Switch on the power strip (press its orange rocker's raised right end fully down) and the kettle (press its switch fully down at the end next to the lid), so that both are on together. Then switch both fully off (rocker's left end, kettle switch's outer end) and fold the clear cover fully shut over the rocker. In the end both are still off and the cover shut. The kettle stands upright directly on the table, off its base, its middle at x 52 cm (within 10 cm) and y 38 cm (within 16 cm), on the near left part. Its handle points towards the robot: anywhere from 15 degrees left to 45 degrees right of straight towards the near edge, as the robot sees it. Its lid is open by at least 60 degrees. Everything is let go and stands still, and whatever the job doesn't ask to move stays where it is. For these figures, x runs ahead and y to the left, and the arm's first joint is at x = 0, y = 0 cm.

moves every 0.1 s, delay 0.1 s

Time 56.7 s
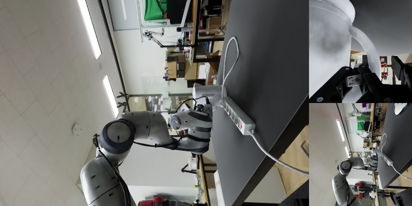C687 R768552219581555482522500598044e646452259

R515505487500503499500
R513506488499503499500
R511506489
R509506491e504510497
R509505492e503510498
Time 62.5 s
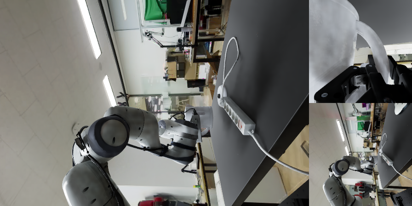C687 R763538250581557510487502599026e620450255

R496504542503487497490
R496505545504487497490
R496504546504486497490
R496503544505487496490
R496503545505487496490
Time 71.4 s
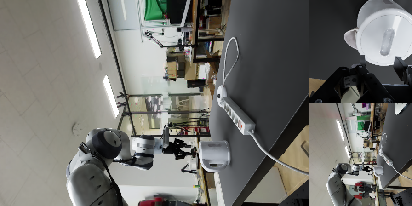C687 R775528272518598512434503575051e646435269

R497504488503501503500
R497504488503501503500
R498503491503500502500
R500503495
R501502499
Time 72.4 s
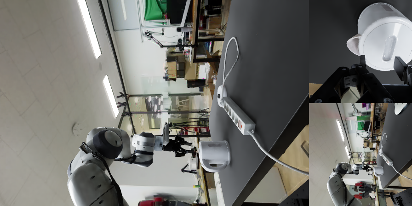C687 R773529268515598514434500575051e647436269

hold
hold
hold
hold
hold
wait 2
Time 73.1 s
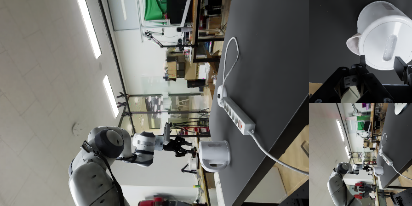C687 R774529269515598515434499575051e647437268

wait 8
R500507498495502505500
R501514495491503509500
R503518493488504512500
R507518491486504512500
R509513489486504510500
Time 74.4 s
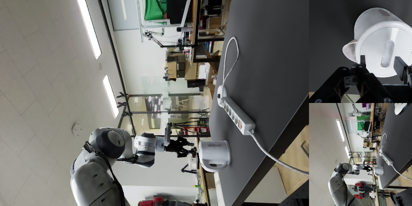C687 R772533269508599511435497576051e650437269

R508508489489504507500
R506505488492503504500
R504503488494503502500
R502504489495502500500
R502506491495502500500
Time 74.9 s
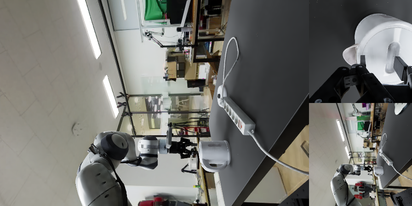C687 R773537269500600505436496577051e657438272

R503507493495502500500
R503506495495502500500
R504505496496502499500
R505503497496501499500
R505503497496501499500
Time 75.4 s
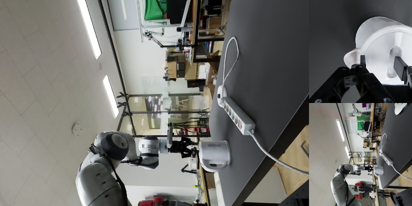C687 R772538268499600504437497577051e658438272

R505503497496501499500
R505503497496501499500
R504502497497501499500
R503501498
R501499497
R500498497
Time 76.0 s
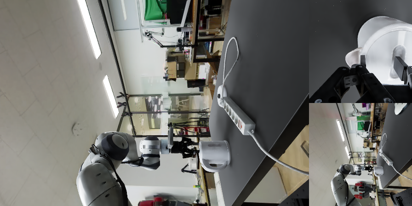C687 R774540267500600501437499578051e658438272

R500497497
R499497498
R499498499
R499498500
R499500500
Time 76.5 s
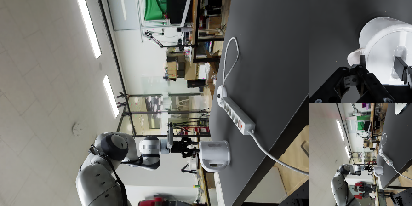C687 R774539266500600500437500578051e658438273

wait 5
R500503501
R501505500
R501507500
R502509500
R502509500
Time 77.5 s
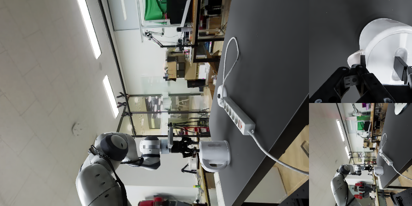C687 R773540266500600500437500578051e659438273

R502510500
R502510500501500500479
R502510501501500500479
R501510501501500500480
R500511502501500500488
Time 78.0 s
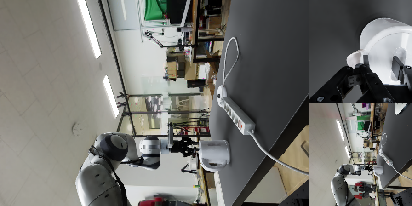C687 R774540266500600499437501578042e659438273

R500511502501500500488
R500511502501500500488
R500511502
R500511502
R500511502
R500511502
R500511502
R500511502
R500511502
R500511502
R500511502
R500511502
R500511502
R500511502
R500500501498500498490
R500489499495500495490
R499485500490500491490
R497480499485500488490
R493477500482500486490
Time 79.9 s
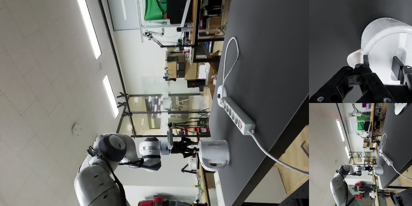C687 R776539266505600494438508578042e658436274

R489476502481500485490
R487478503481500485490
R487480503482500485490
R488484501487500490490
R490489499492500495490e491478523
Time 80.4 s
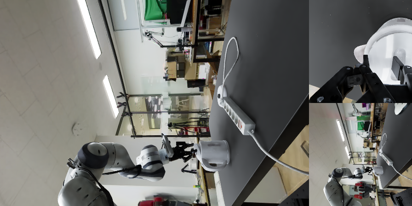C687 R775533267523593473442536573042e652425282

R493492497496500498490e494486515
R497492495497500498490
R500493496
R501493497
R502493497
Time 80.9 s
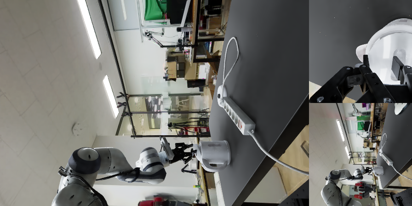C687 R772532267525592469443540571042e651420286

R502493498
R502495499
R501496500
R501498501
hold
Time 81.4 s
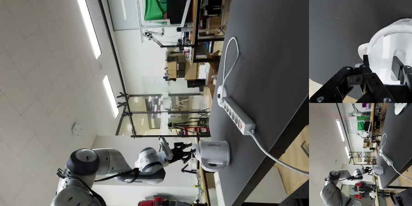C687 R772531267526591467443542571042e650419287

hold
hold
hold
R501501501501500500514
R501501500501500500513
R501501500501500500513
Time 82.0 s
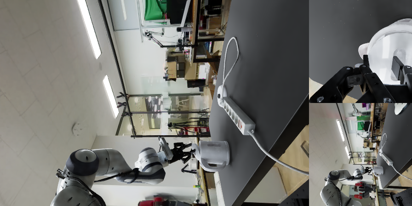C687 R773531267526591467443542571049e650419288

R501501500501500500506
hold
R500502500
R500502500
R500502500
R500502500
R500502500
R500502500
R500500500506500505500
R501498501511500509500
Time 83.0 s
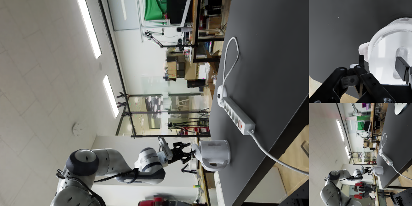C687 R773530267526591467443542571055e650419287

R505497498517499514500
R511498496521499516500
R510509500524498516530
R508520506526498516530
R508528511527498517529
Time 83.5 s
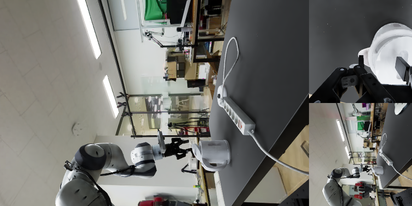C687 R772527263510598482440520577062e652425282

R509530513527498517517
R508525515526498517505
R507521516526498517500
R502516520521498514500
R498512524516498510500
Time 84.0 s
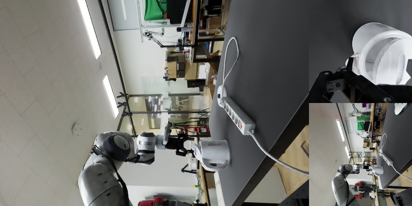C687 R771535265487598513440482578085e662440273

R493507527510498505500e508505503
R488503528507498503500e498492504
R486496526504498502500
R484492523502498502500
R483487521
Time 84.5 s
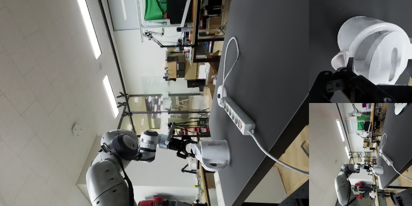C687 R770537271484596521441473576085e664444273

R482483520
R480478520500499500500
R478475521
R475473523499500499500
R474473526
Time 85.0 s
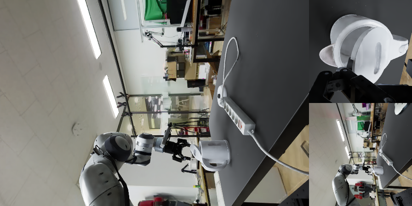C687 R768529275484597520440474576085e661438274

R471475529
R470477531
R475486524
R481494517e485477515
R487501511e491483512
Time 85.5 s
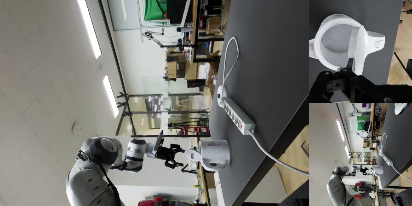C687 R761519283485597519439476576085e654429277

R491503508
R492504506
R493504506
R494503504
R495501502
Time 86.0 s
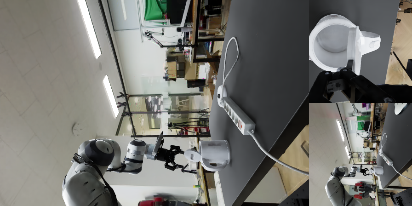C687 R759520285485597520441475576085e653427279

R497499501
R499498500
hold
hold
hold
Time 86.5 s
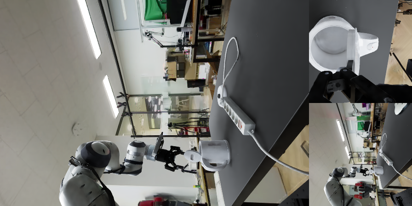C687 R758520285484597519440475576085e652425281

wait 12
R506495495500499499500
R510490489
R514481484498498498500
R515475483496498498500
R513465484492499495500
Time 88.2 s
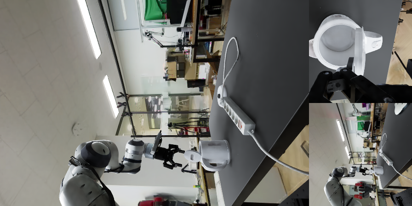C687 R761517282487597519439477576085e652425281

R512456486488499493500
R505464489489499495500
R499476490489499497500
R495488490491499500500
R494497492493499501500
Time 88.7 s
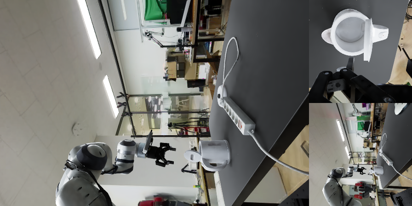C687 R766505279495599513437486577085e651422283

R494501493494499501500
R494502493495499501500
R494501494495499501500
R495500495496500501500
R496499497497500500500
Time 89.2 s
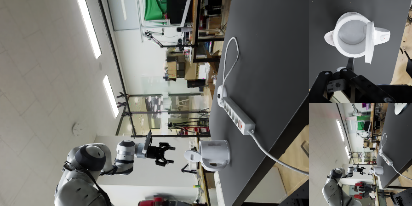C687 R765505278494599510437488576085e650422284

R497498499
R499499500
hold
R502500501
R502501501
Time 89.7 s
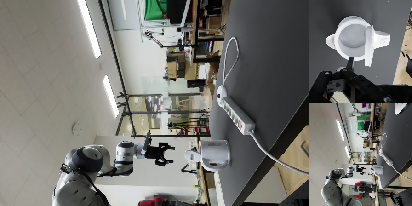C687 R764505278493599508437490577085e650420285

R502501500
hold
hold
R502500501
R501500502
R501500502
R501500501
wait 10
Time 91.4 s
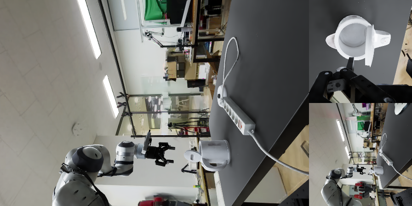C687 R764505278494599509437489577085e650420285

hold
hold
hold
hold
hold
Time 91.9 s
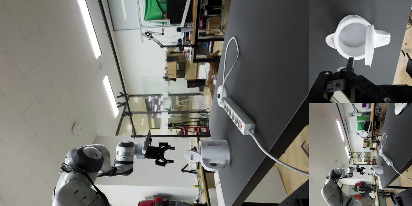C687 R764505278494599509437489577085e650421285

done
